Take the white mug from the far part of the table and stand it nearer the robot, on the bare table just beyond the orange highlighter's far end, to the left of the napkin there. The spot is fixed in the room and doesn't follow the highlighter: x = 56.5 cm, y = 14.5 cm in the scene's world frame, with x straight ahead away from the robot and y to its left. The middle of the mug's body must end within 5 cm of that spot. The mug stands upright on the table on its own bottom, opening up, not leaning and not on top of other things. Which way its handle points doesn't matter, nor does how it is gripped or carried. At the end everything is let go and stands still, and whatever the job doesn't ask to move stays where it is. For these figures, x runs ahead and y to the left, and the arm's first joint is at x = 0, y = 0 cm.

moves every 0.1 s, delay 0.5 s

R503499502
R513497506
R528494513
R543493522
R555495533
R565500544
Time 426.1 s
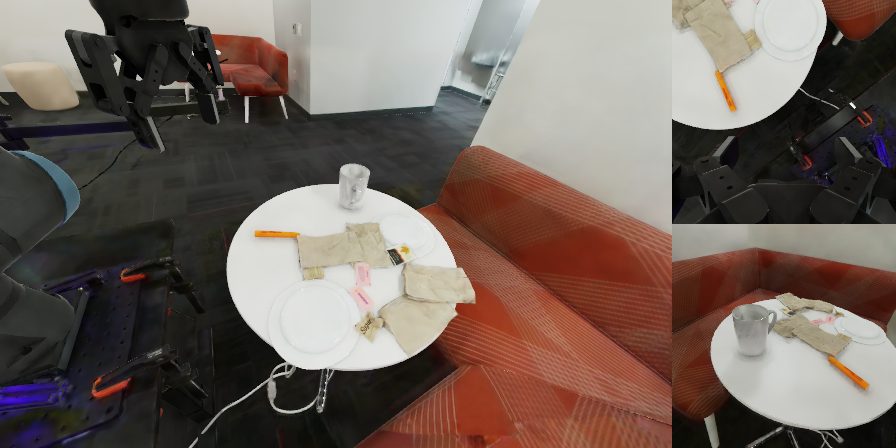C542 R450535323500600501470501405085

R572508555
R576517566
R575528577
R571540587
R563551593
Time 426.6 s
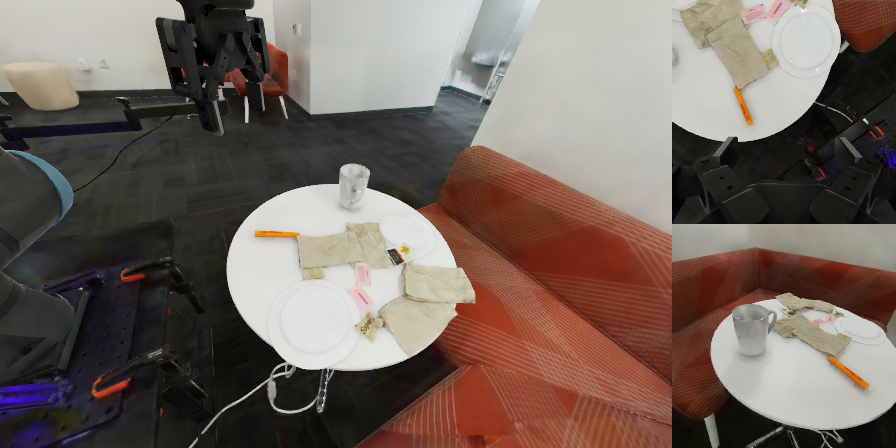C542 R467532332500600501470501405085

R552559596
R541565595
R529567590499500500500
R519565580
R510557567
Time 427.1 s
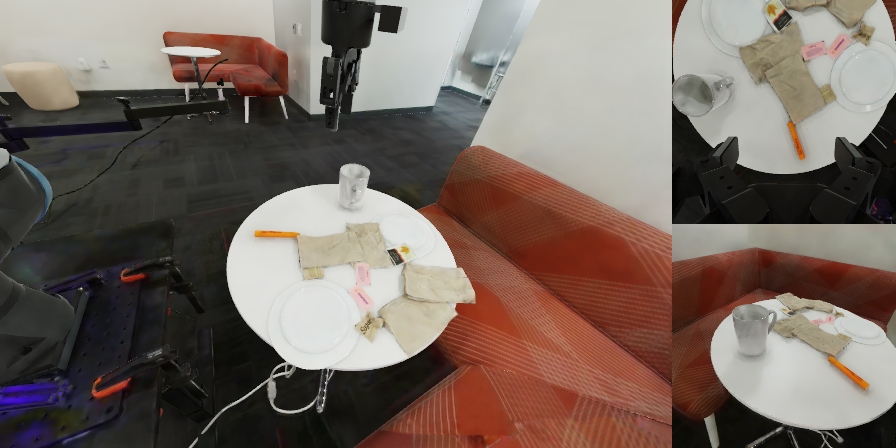C542 R505545370500600501470501405085

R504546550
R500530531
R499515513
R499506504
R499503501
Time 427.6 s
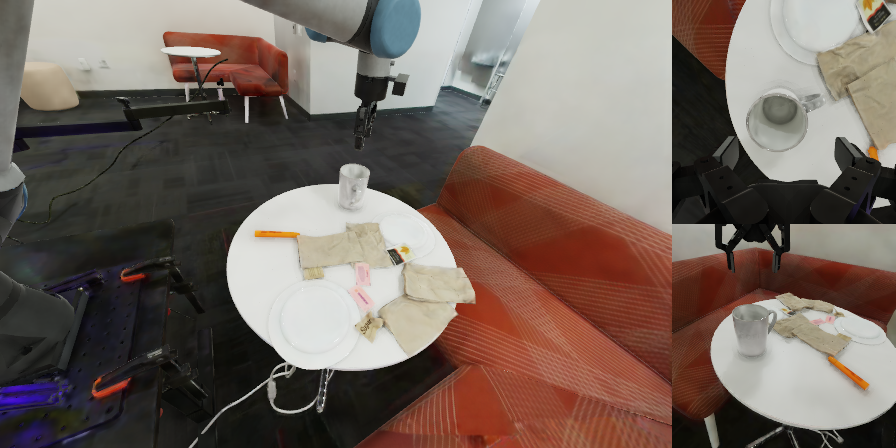C542 R518570406501600500470501405085

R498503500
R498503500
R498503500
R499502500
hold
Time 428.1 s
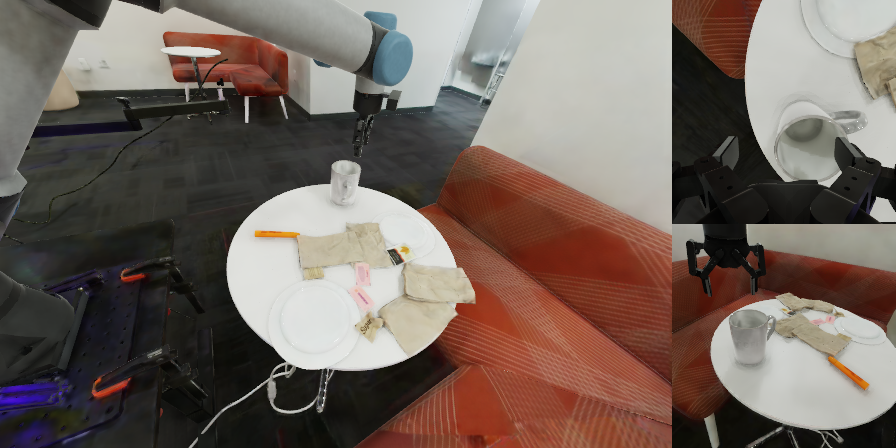C542 R519580417501600500470501405085

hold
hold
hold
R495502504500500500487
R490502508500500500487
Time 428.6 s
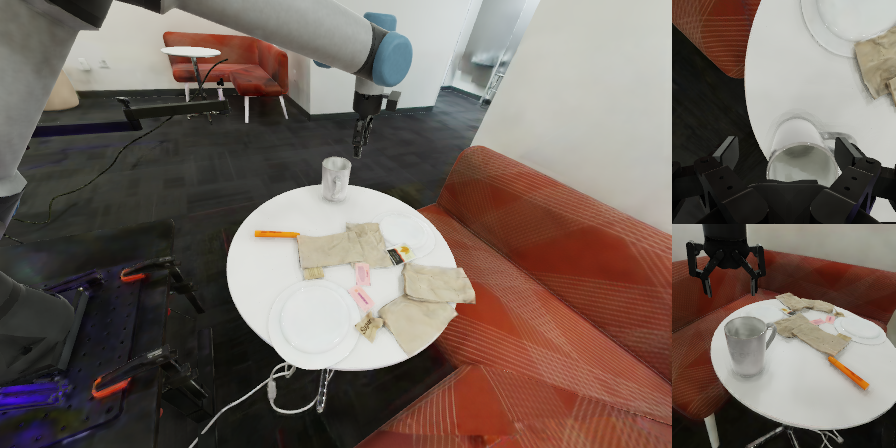C542 R519580417500600500470500405085

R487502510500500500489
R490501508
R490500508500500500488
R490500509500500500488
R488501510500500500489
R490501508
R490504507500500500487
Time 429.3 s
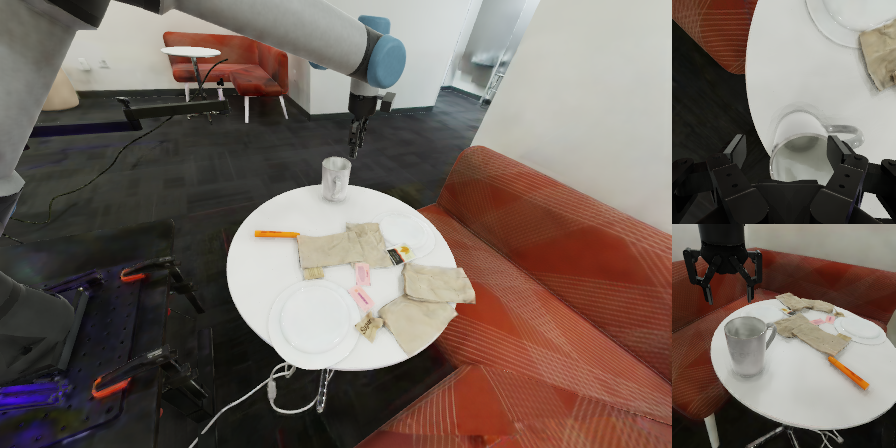C542 R515582419500600500470500405072

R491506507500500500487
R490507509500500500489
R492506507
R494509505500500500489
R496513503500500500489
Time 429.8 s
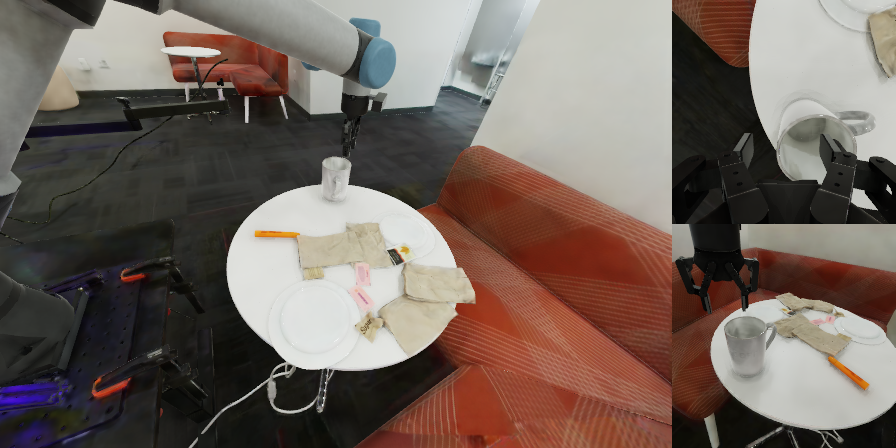C542 R511583423499600500470499405059

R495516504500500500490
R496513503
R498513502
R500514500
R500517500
